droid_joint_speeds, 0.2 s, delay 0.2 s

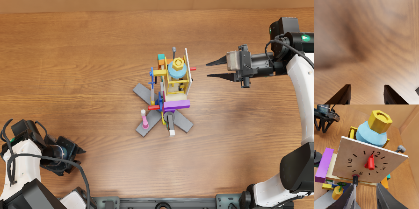R joints -4 99 93 -82 -69 -110, 330 -111 304, 9 93 -37, 92 7 39, 24. L joints 35 77 34 -56 23 -26, 159 278 51, 11 -40 -91, 87 -41 28, 36. Camera 21 36 913, 34 -1 -94, -2 -100 0

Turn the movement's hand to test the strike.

[-0.02, 0.04, 0.05, -0.07, 0.00, -0.06, 0.76, 0.00, 0.00, 0.00, 0.00, 0.00, 0.00, 0.63]
